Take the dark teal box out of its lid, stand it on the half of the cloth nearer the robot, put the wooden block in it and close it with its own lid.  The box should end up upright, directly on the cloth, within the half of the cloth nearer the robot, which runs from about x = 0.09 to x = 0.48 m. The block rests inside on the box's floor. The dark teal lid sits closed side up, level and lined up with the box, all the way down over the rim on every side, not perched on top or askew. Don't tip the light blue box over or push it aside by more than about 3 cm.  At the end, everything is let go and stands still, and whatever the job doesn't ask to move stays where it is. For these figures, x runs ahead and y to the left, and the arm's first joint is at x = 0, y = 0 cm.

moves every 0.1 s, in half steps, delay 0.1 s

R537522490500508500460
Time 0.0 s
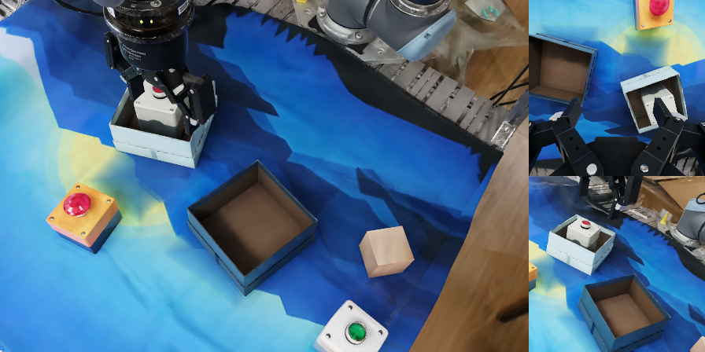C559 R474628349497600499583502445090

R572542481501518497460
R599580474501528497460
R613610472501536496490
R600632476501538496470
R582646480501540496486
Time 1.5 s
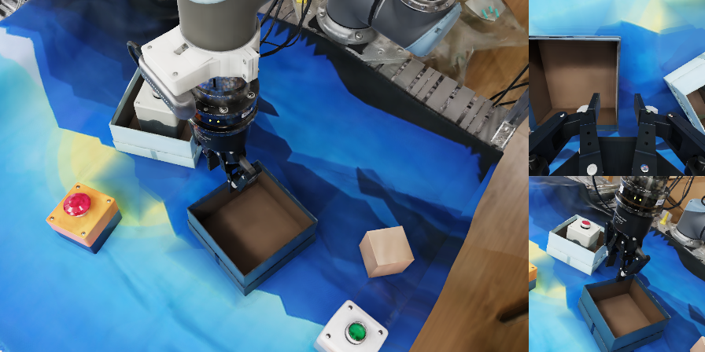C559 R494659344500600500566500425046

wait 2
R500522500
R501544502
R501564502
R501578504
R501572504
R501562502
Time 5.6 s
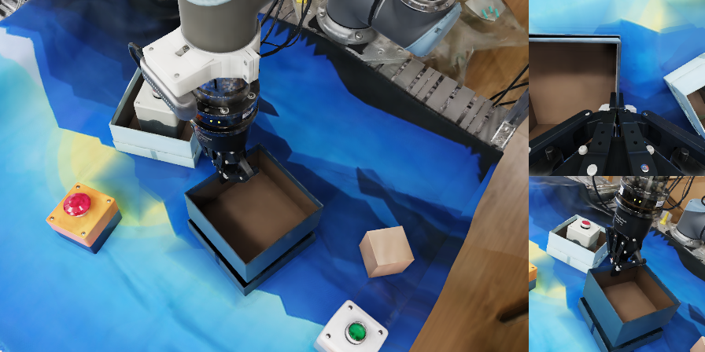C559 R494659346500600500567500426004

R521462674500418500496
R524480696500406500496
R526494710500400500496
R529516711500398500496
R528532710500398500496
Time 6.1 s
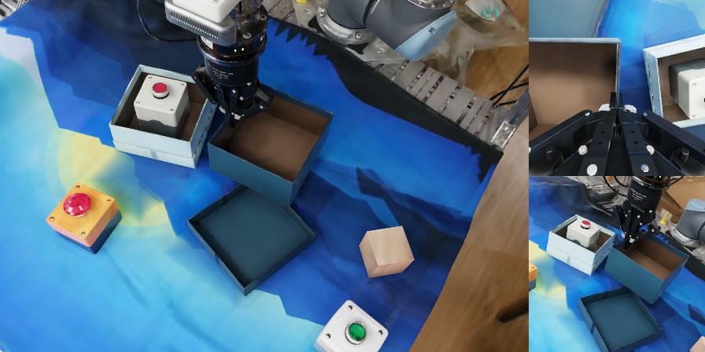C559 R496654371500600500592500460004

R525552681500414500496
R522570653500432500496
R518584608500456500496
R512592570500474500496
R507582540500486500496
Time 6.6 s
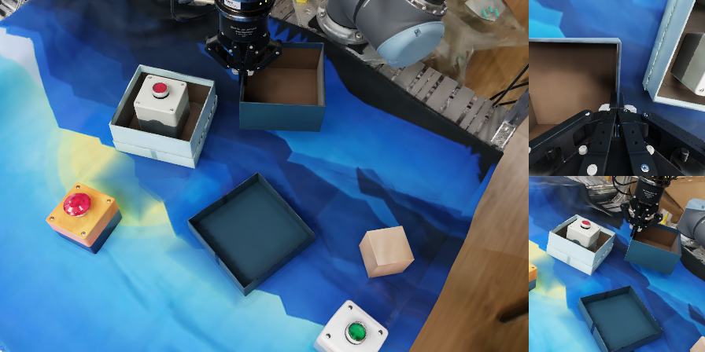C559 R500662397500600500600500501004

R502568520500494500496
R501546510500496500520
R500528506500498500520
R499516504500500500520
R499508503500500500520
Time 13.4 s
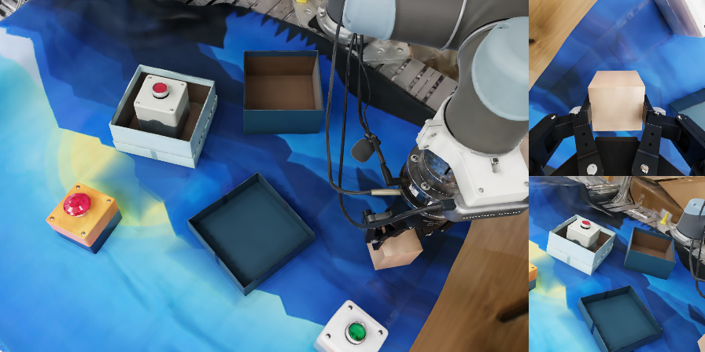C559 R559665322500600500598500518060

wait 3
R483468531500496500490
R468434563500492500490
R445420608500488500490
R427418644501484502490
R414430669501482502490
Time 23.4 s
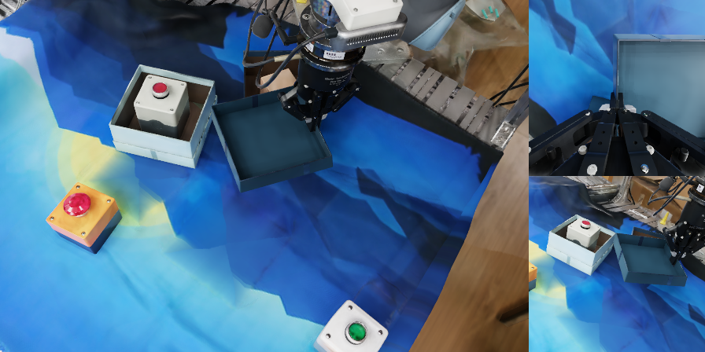C559 R530653370500600500595500532003

R574504678502556499497
R558534639502540499497
R543556602502524499497
R527562565500514500497
R516560537500506500497
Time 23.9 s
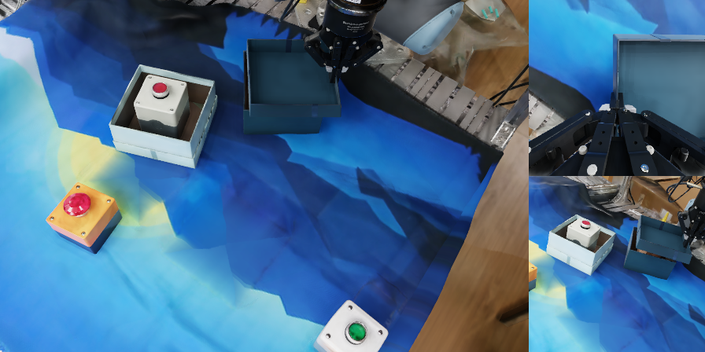C559 R539654394500600500600500506003

R508542518500504500519
R503526510500502500519
R501514504500500500519
R501508502500500500519
R500504500500500500509
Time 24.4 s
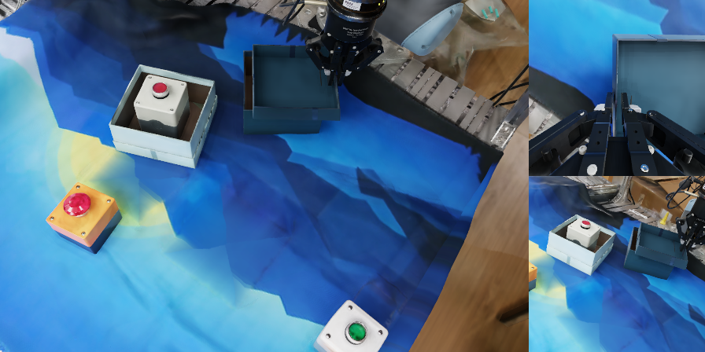C559 R541660397500600500600500504018

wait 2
R500468500
R500434500
R505418488509510520528
R507414475515520541528
R510434461525530563528
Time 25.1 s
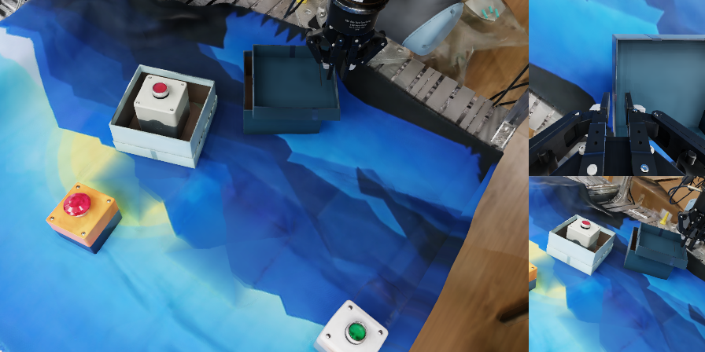C559 R541655397497600501600503503022

R512452448528538581528
R514468439532542593515
R516478432533544601500
R517482429534546607500
R520484426534546611500
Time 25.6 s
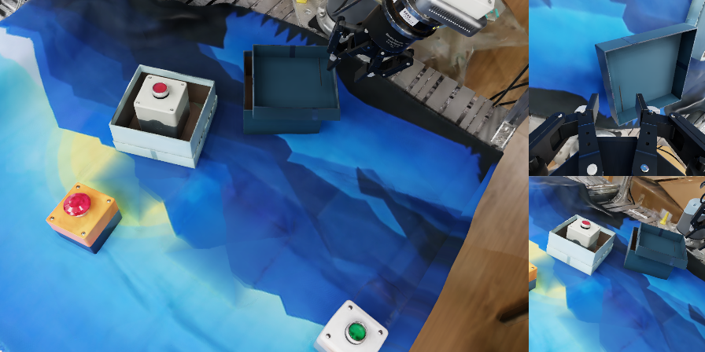C559 R542648392463590522591540487050

R522486424536544612500
R523486423536544612500
R522490426538542612500
R523496429538542610500
R517514442536536598500
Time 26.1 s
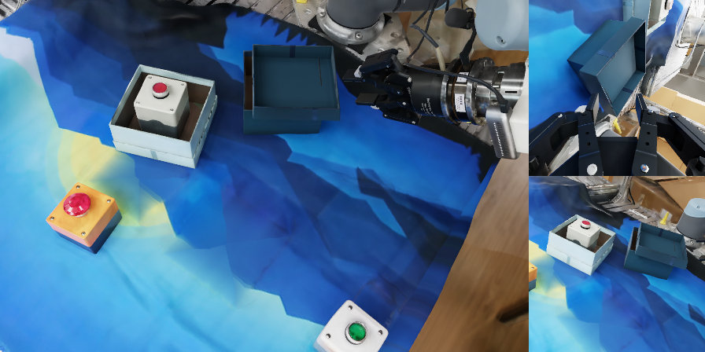C559 R545647382431551551550585482050

R512530454535530588500
R503554472533520569500
R496574489530512553500
R493578498522506537500
R492576502516502522500
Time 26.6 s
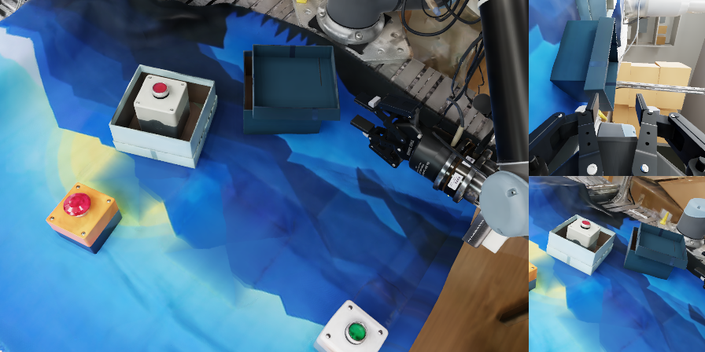C559 R546652376427509567508600495050

R494556502509500514500
R496536501504500507500
R498520501
R500510500
R500506500
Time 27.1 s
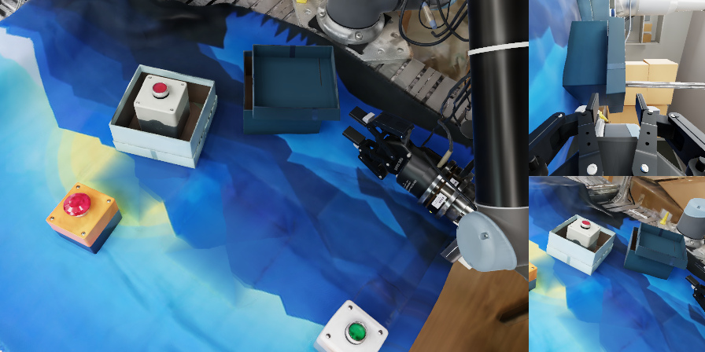C559 R545660376427500568500600500050

hold
hold
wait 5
R486498515
R470496531
R467496534
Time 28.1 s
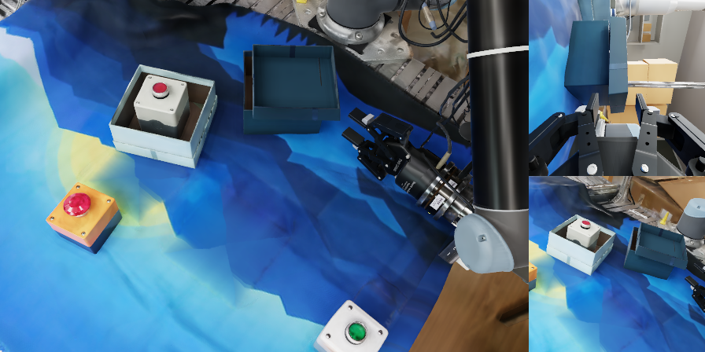C559 R545661377427500568500600500050

R467496534
R476496524500500500460
R482498516500500500460
R490498509500500500460
R493498504
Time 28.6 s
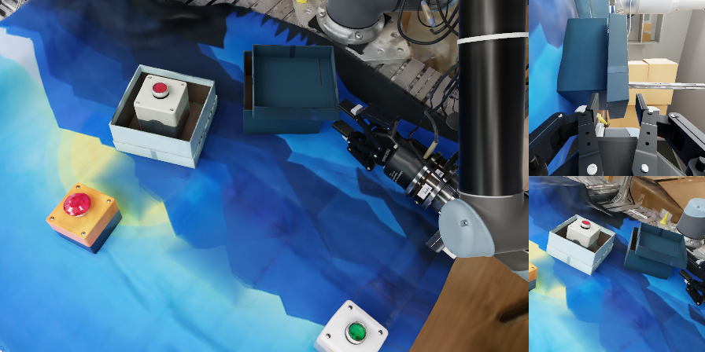C559 R541660381427500568500600500044

R497498503500498500463
R498498501500498500470
R498486501500498500470
R500474500500500500470
R502452499
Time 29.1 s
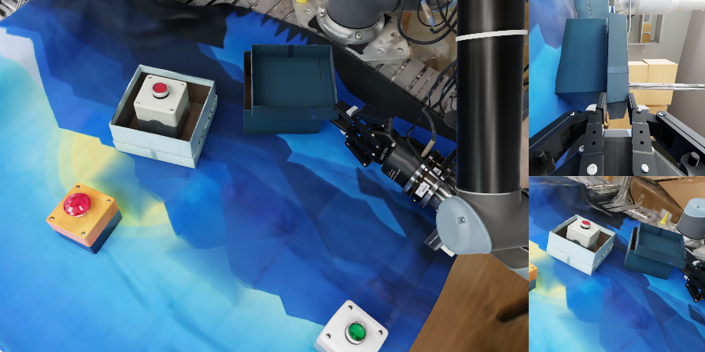C559 R540660381427500568500600500030

R502434499
R502442499
R502458499
R502474499
R502486499
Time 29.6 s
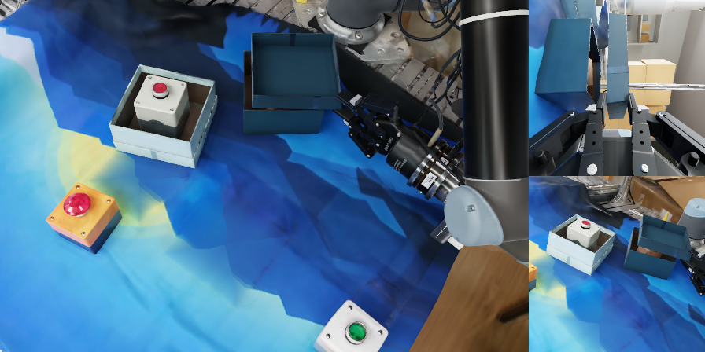C559 R540653381427500568500600500030

R502492499
R502496499
hold
hold
hold
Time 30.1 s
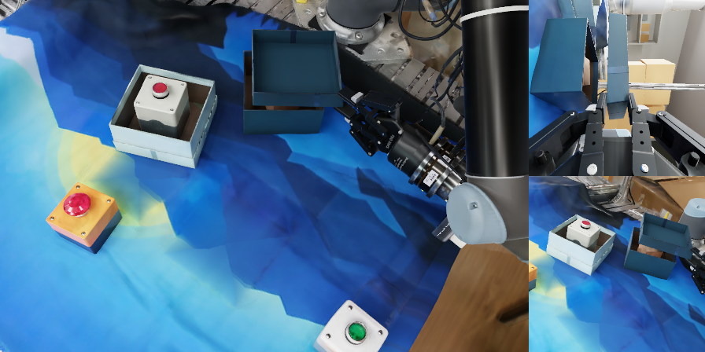C559 R540651381427500568500600500030

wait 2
R500462500504498473490
R498424501509496449490
R493390504528490417490
R489370510545486397490
R480374517566478386490
R476382523583472381490
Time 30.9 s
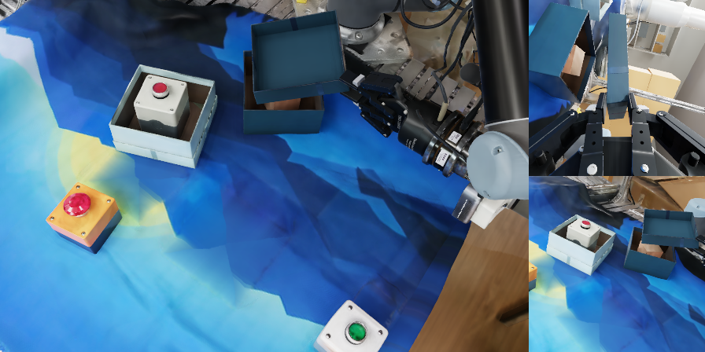C559 R540640382427515567529595511030

R476406523596466381490
R477424520605462382490
R483448514614458383490
R489468510618456384490
R494482506621454385490
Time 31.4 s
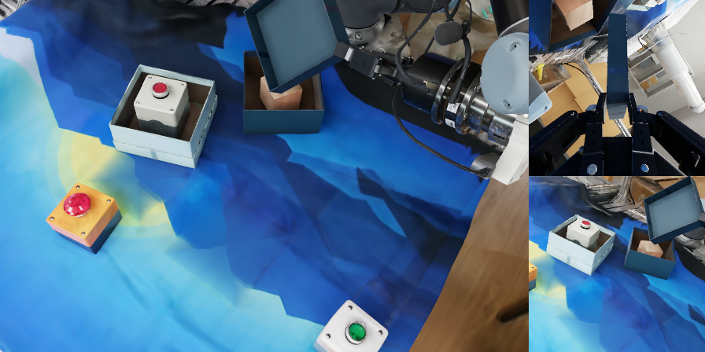C559 R537626384429526565569547555030

R497492503621454385490
R497502503621454387490
R495510504622456389490
R490526508621458394490
R485540513620460398490
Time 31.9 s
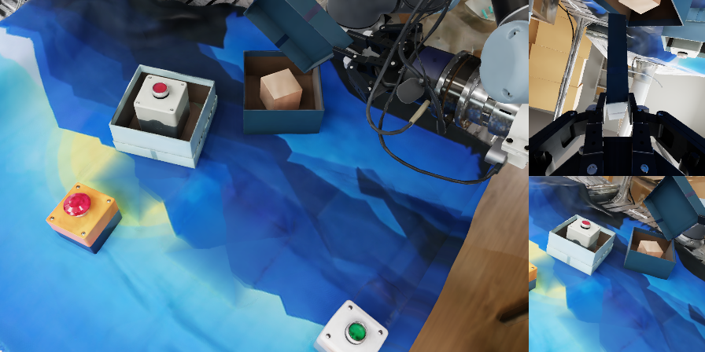C559 R536625385430527565556464575030

R482556516620464402490
R478566518617464406490
R478576518610468412490
R478584518604470418490
R483588512579478439490
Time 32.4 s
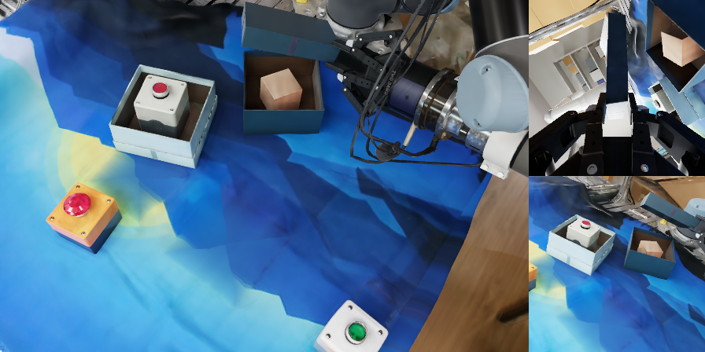C559 R534633387429522567509409540030

R488592508554484459490
R493572504532490477490
R495550504517494488490
R497530503509498495490
R498516501
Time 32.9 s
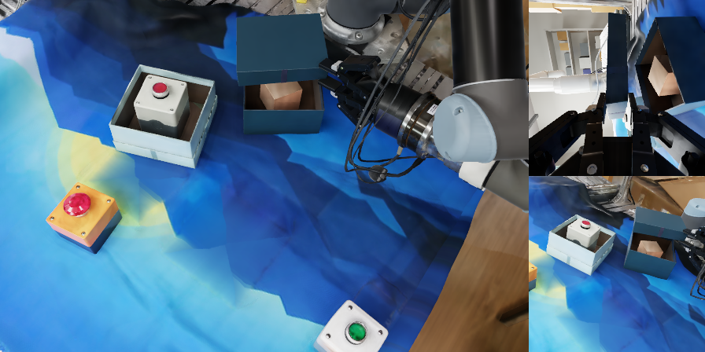C559 R532644388428519567487402514030

R498508501
R500506500
hold
hold
hold
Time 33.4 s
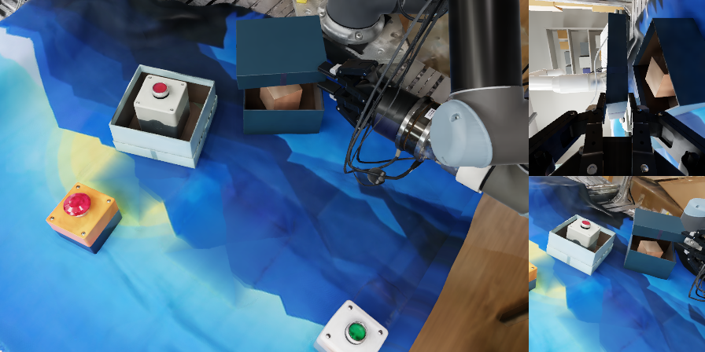C559 R532646389428518567486402512030

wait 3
R499512498
R499524496497502499490
R499536496
R499542496
R499544498
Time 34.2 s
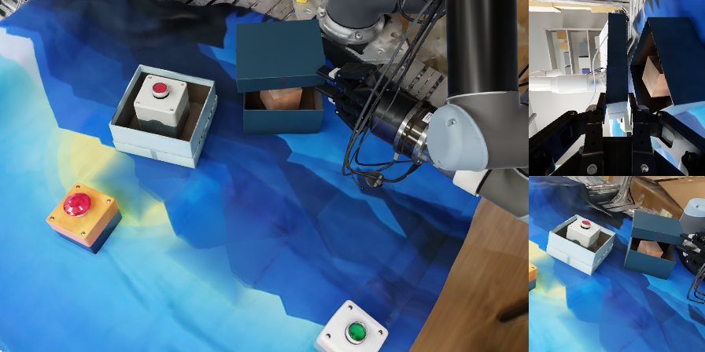C559 R532648388429519568486402513030

R501542497
R508532499
R516522499
R522514497
R527508498
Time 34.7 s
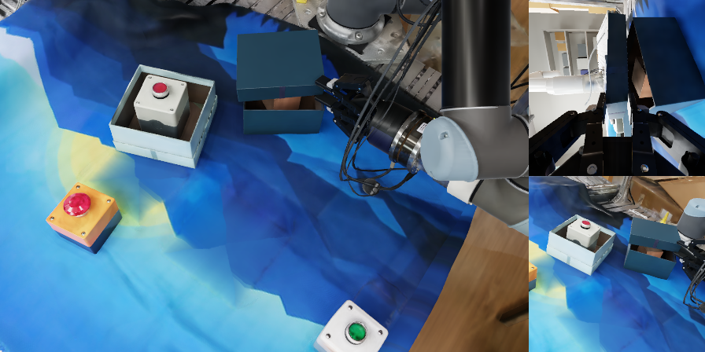C559 R532653388429519568486402513030

R524506490
R520504485
R514504479
R510504474501500502490
R507506477
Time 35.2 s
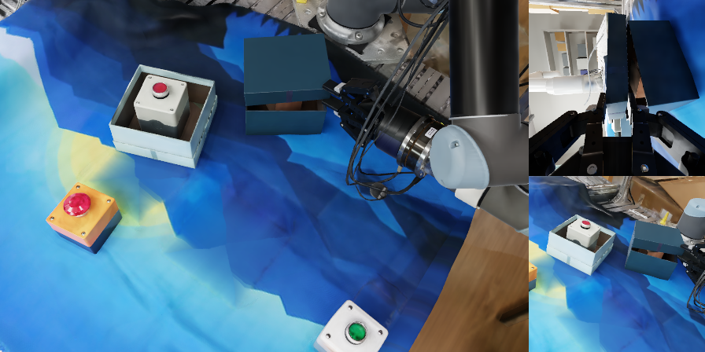C559 R535655387429519568486402513030

R506508479503500503490
R505510484
R506512487504500505490
R505512490503500501490
R504510494
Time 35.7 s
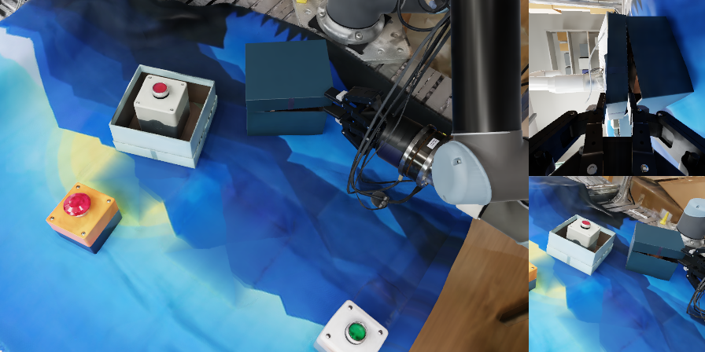C559 R536656384429517568487402512030

R503508497497500497490
R501506497494500496490
R499504498494500496490
R500500500494500496490
hold
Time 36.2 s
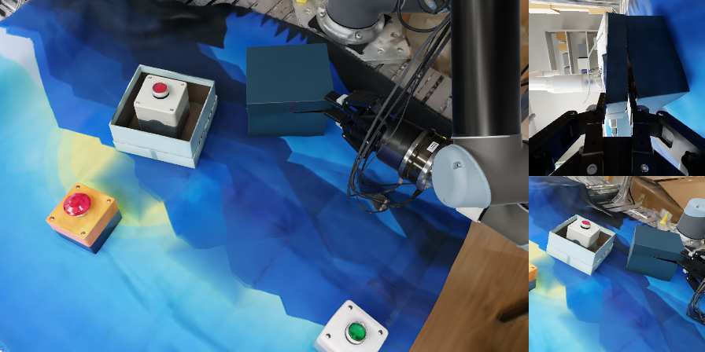C559 R536657383429519568486402513030

hold
hold
hold
hold
hold
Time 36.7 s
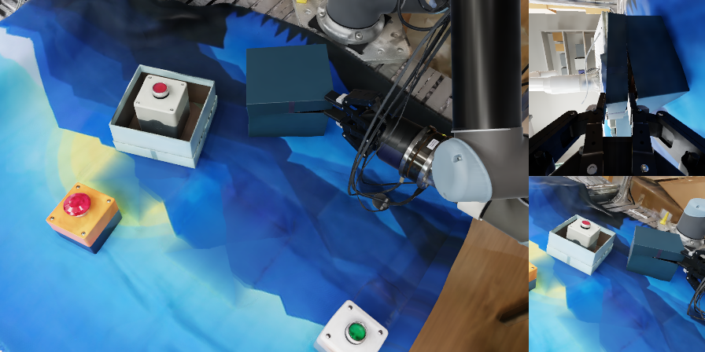C559 R536657383430521568485402514030

hold
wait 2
R500498500501498502514
R500496500501498502506
R500496500503498501506
R500498500502500499506
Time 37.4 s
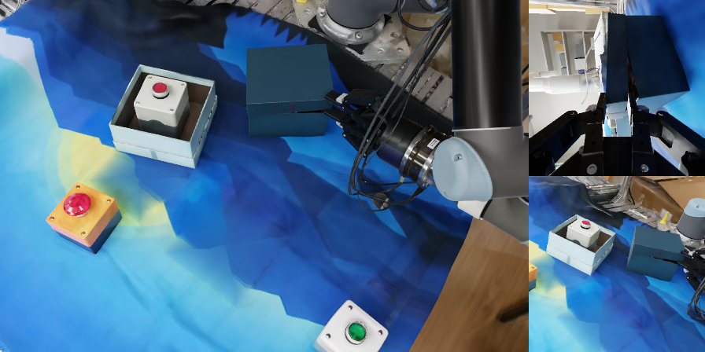C559 R536657383429521568485402514031

R510498491502500499505
R519500481
R531494471499500498524
R537488465497500499524
R537454465493500492524
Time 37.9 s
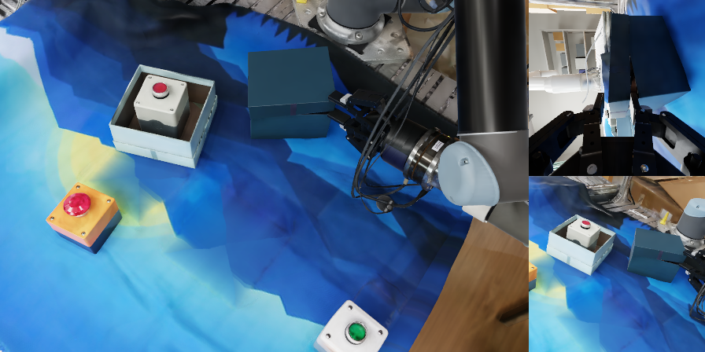C559 R538656382429520568485402514036

R535424466487500487524
R532396469484500482511
R531376471481500481500
R523400480484500484500
R515430487488500489500
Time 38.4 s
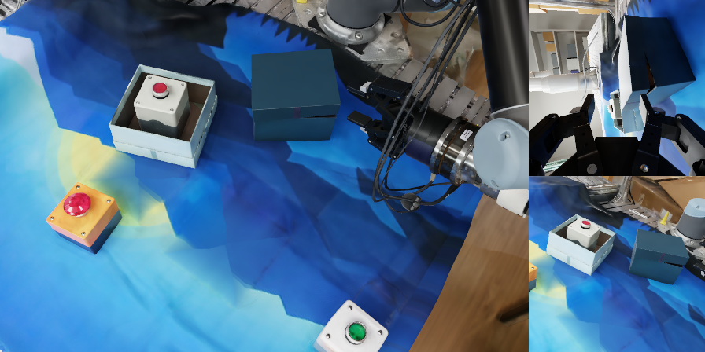C559 R543645377431529566479404520060

R508460493494500494500
R505480496
R503490497
R502494499
hold
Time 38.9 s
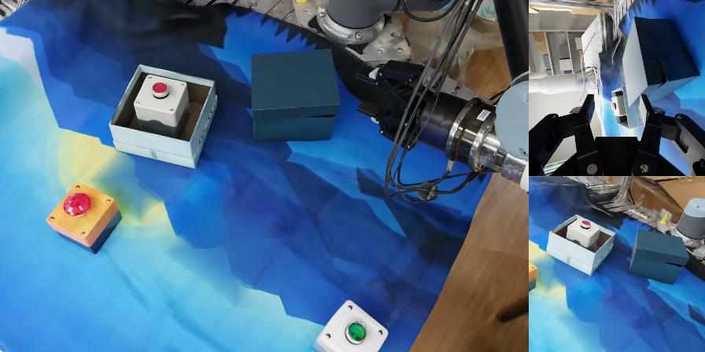C559 R545639375432534565475406523060

hold
hold
hold
hold
R484516516482500483460
R471528533466500465460
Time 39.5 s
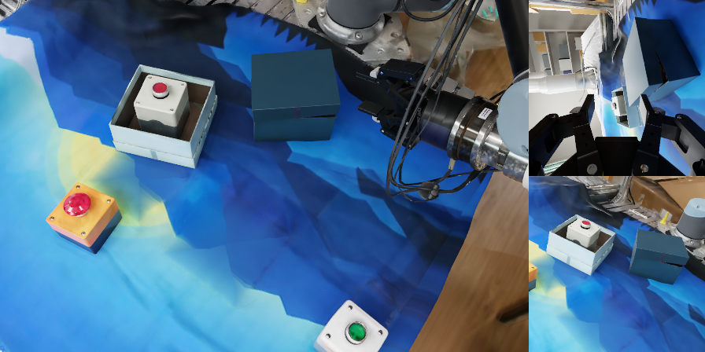C559 R545638375432534565475406524060

R457540548450500449460
R447546557440500437490
R445554558440500439460
R444558556446498444469
R452564547460498460480
